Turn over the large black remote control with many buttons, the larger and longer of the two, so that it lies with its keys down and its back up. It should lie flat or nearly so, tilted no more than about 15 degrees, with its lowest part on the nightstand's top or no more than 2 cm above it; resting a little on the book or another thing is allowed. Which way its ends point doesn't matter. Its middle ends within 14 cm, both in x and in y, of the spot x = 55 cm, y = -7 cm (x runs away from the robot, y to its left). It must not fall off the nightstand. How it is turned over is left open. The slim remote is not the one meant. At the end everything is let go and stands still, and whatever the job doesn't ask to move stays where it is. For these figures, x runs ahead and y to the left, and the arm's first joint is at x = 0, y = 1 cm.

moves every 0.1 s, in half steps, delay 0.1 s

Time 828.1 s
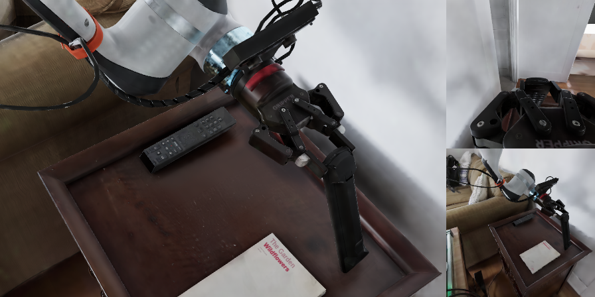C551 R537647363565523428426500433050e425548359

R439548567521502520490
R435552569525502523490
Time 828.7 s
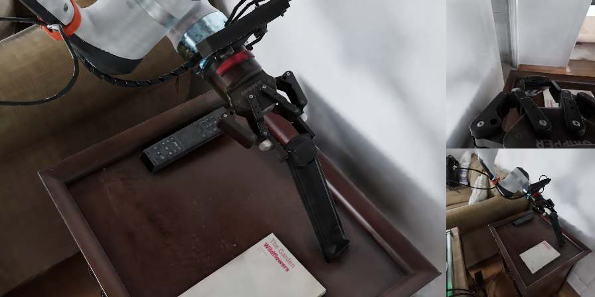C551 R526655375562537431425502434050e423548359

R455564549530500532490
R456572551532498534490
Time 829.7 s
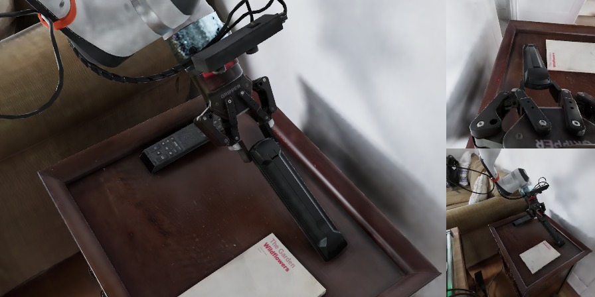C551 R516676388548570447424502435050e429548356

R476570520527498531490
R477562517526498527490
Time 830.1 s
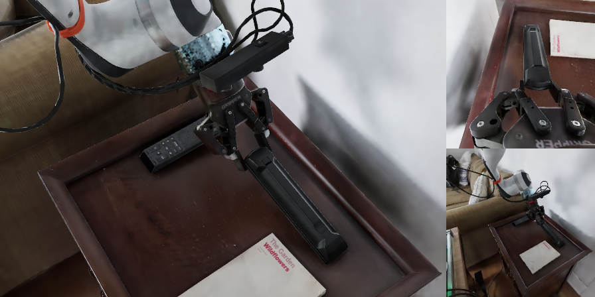C551 R514683390541579454424501435050e434548354

R479546515521498522490
R481540514521498520490
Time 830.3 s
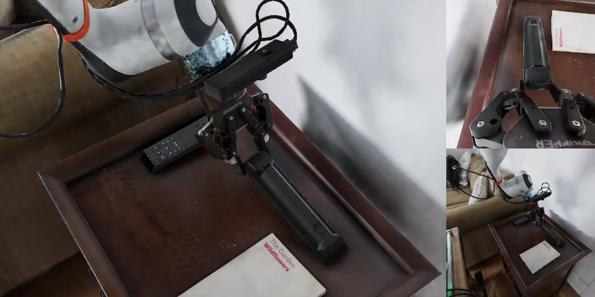C551 R514686390538582457424501435050e435549353

R481536514518496519490
R481534514518496517490
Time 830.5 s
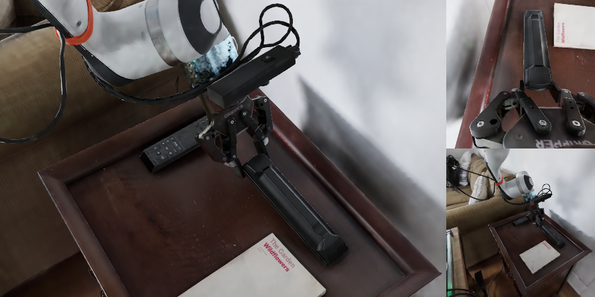C551 R513688390535584459424500435050e437549352

R481534514516498517490
R483532516516498515490
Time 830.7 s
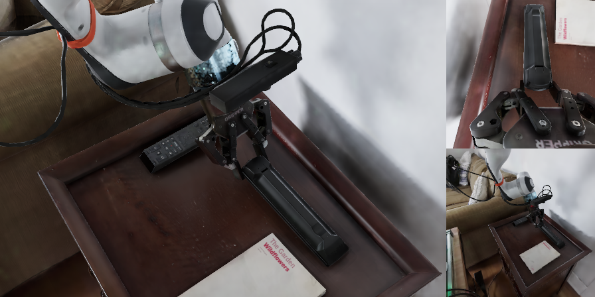C551 R513689390534586461424500435050e438549351

R483528516513498514490
R485520516513498512490
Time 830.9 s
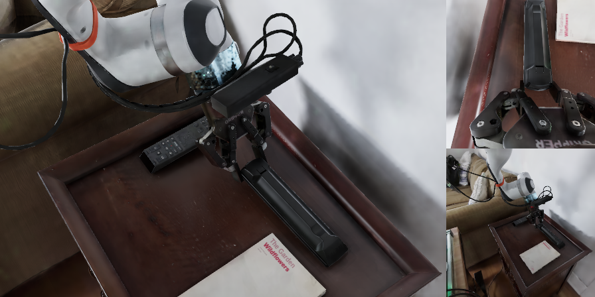C551 R513691391532587462424500435050e439550351

R487516515510498510490
R487512515510498508490
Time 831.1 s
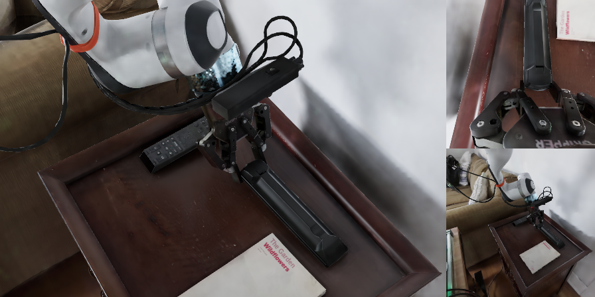C551 R513691391532587463424500435050e439550351

R487512515510498508490
R487512515510498508490
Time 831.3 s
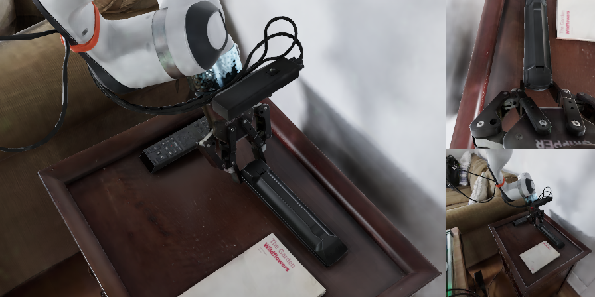C551 R512692391531588463424500435050e439550351

R488510511508496507490
R492506508505498505490
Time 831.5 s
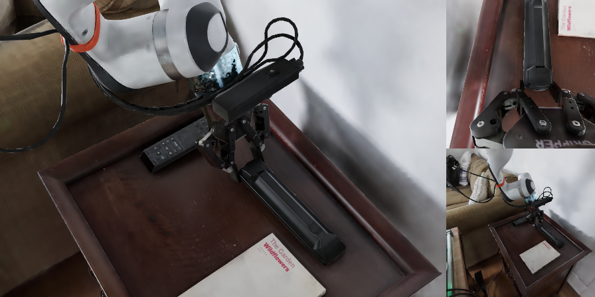C551 R512692392530589465424500435050e440550350

R495504503
hold
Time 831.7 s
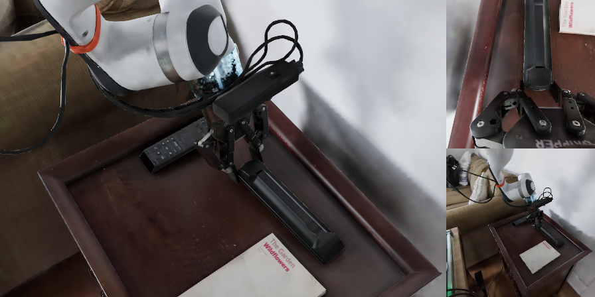C551 R511693392529590467425500434050e440550350

hold
hold
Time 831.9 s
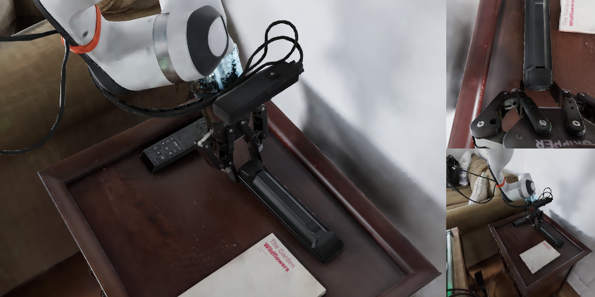C551 R511693392529590467425500434050e440550350

hold
hold
R502496500500500500538
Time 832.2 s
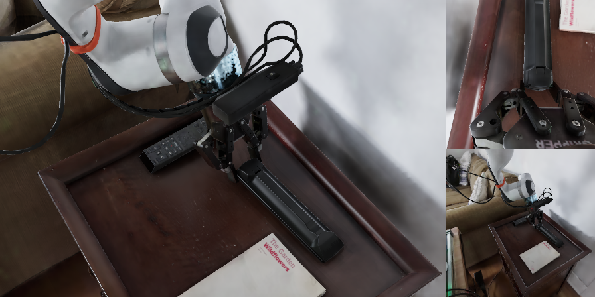C551 R511693392529590467425500434050e440550350

R502494500500500500539
R502490500500500500539
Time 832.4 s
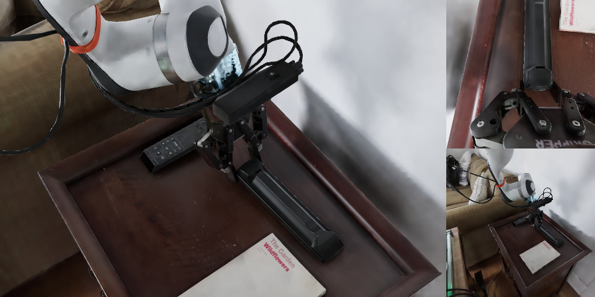C551 R511693392529590467425500434053e440550350

R502484500500500500531
R502456500500500500523
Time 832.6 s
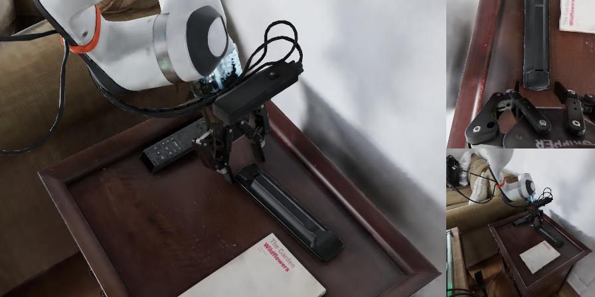C551 R511693393529590467425500434074e440550350

R502428498500500498514
R499394496498500498506
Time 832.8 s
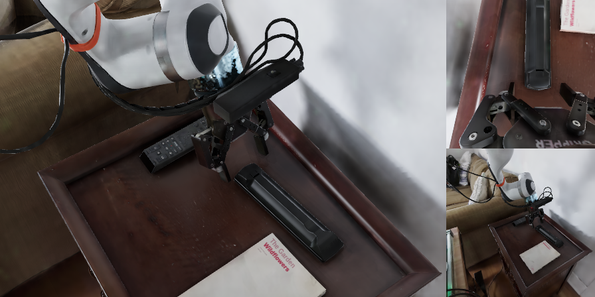C551 R512691394529590468425501434088e440548349

R494368489
R490378484
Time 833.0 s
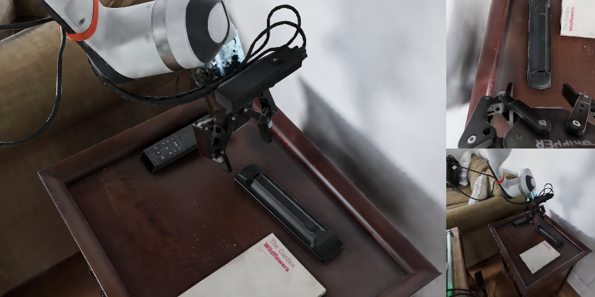C551 R512685395530590469425502433088e439545348

R488398480
R487438478
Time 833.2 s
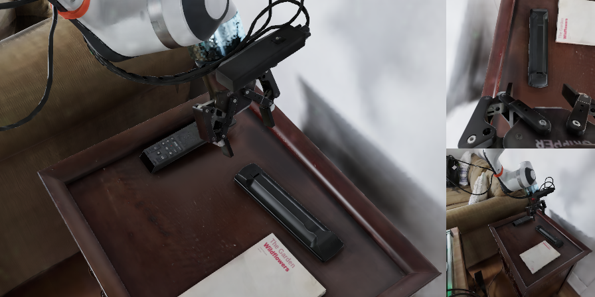C551 R513674395530590469426502433088e436539345

R487468478495502503500
R488488480495502503500
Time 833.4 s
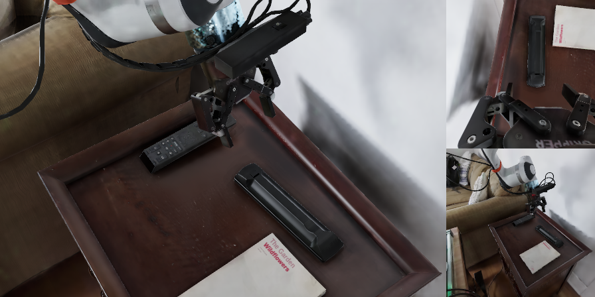C551 R512671395530590469426502433088e435537343

R490494482495502503500
R492494483
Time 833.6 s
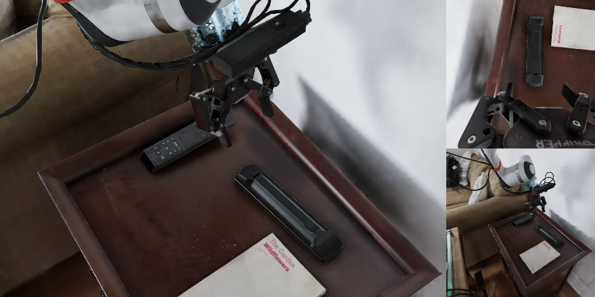C551 R512671394530590469426501433088e435537343

R495492487
R495490489
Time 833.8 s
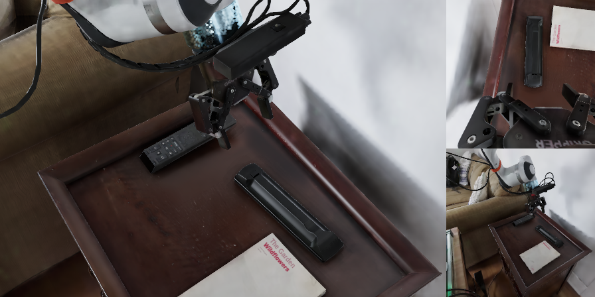C551 R511671393529590468425500433088e435537343

R496490493
R499492496
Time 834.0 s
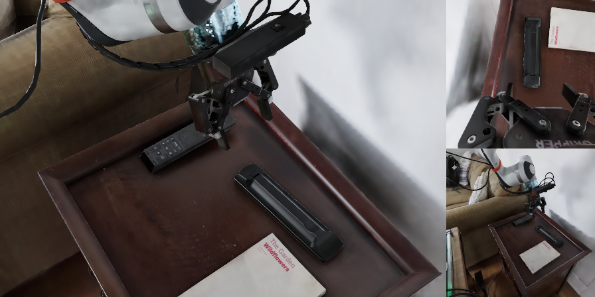C551 R511671393529590467425500434088e435536343

R500496498
hold
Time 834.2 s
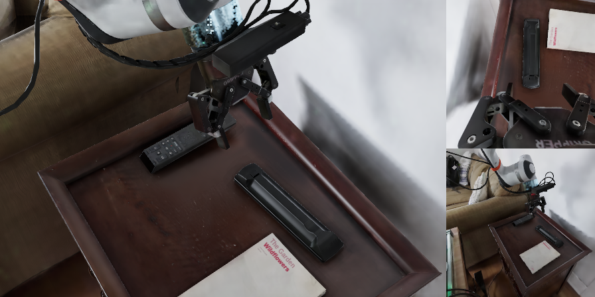C551 R511670392529590467425499434088e435536342

hold
hold
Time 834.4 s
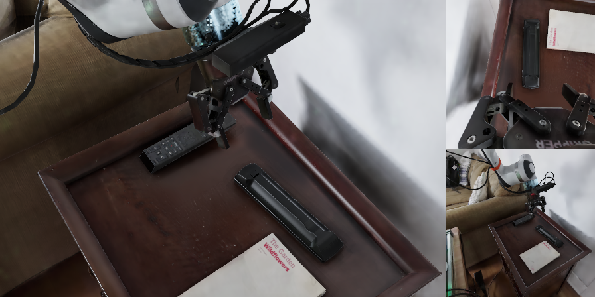C551 R511670392529590467425499434088e435536342

hold
hold
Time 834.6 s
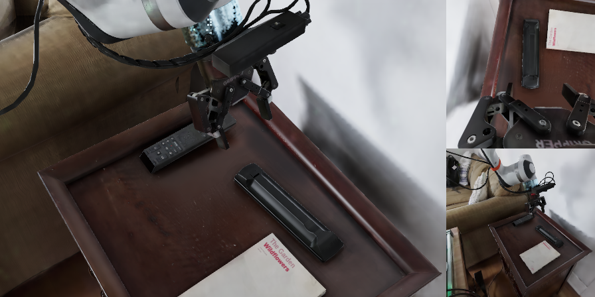C551 R511670392529590467425499434088e435536342

hold
hold
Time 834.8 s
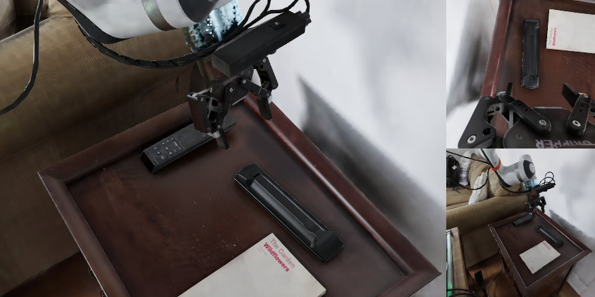C551 R511670392529590467425499434088e435536342

hold
hold
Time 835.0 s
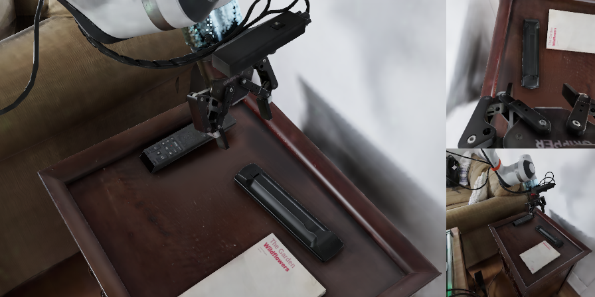C551 R511670392529590467425499434088e435536342

hold
hold
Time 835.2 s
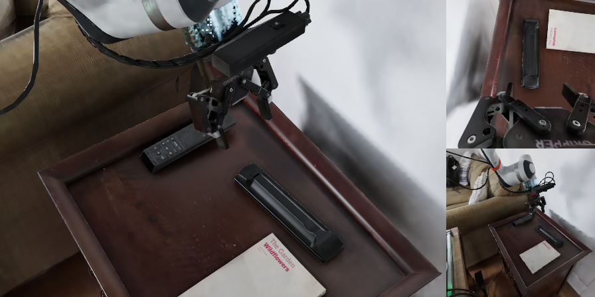C551 R511670392529590467425499434088e435536342

hold
hold
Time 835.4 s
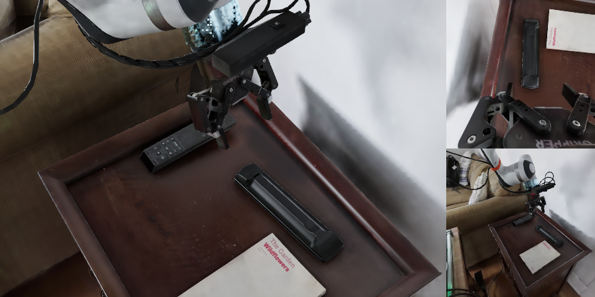C551 R511670392529590467425499434088e435536342

done
